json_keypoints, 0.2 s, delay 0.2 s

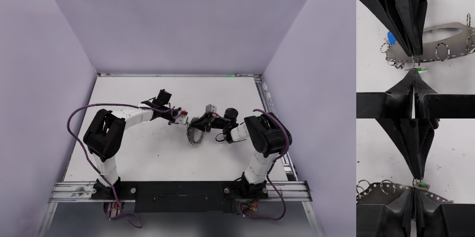R 311 -73 98, 16 99 -5, 99 -16 -1, 2. L 322 -33 99, -12 -87 -49, -88 32 -34, 3. Camera -110 11 854, 52 -1 -86, -1 -100 0
{"right": {"points": [292.3, -191.0, 104.9, 300.2, -70.9, 98.5, 321.8, -74.3, 98.2]}, "left": {"points": [336.6, 70.6, 157.6, 311.8, -29.7, 95.5, 331.9, -36.9, 103.2]}}

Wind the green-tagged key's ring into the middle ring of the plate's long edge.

{"right": {"points": [292.4, -191.0, 104.9, 301.2, -71.1, 98.5, 320.9, -74.2, 98.3]}, "left": {"points": [333.3, 69.8, 158.9, 309.6, -31.0, 97.4, 327.3, -37.4, 104.2]}}
